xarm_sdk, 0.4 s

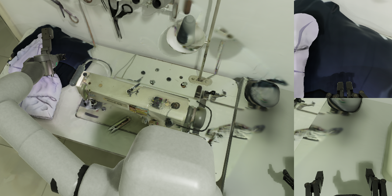R 262 -442 179, 78 28 -56, 35 -94 2, 72. L 519 619 91, 62 27 -74, 41 -91 1, 6. Camera -35 22 1131, 40 12 -91, 28 -96 0
right.set_servo_cartesian([262.0, -441.9, 178.9, 177.5, -55.8, 22.7])
right.set_gripper_position(848)
left.set_servo_cartesian([518.7, 618.8, 91.1, 179.3, -42.6, 24.6])
left.set_gripper_position(67)

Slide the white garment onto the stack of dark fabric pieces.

right.set_gripper_position(850)
left.set_servo_cartesian([575.1, 606.8, 103.7, 180.2, -49.3, 21.0])
left.set_gripper_position(34)
